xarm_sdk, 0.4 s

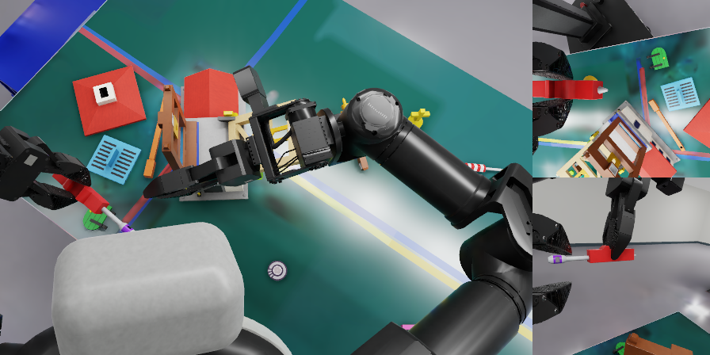R 276 72 341, -29 89 -34, 24 -28 -93, 34. L 276 194 337, 3 -32 -95, 78 -58 22, 22. Camera 78 -111 1114, 29 2 -96, 6 -100 0
right.set_servo_cartesian([276.1, 72.4, 340.9, -110.1, -7.8, 20.9])
right.set_gripper_position(313)
left.set_servo_cartesian([276.1, 193.6, 337.1, 166.7, 13.7, 50.4])
left.set_gripper_position(202)

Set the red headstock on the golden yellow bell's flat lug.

right.set_servo_cartesian([279.1, 7.6, 340.7, -120.3, -9.6, 17.3])
right.set_gripper_position(319)
left.set_servo_cartesian([276.1, 193.7, 337.3, 166.7, 13.7, 50.4])
left.set_gripper_position(0)
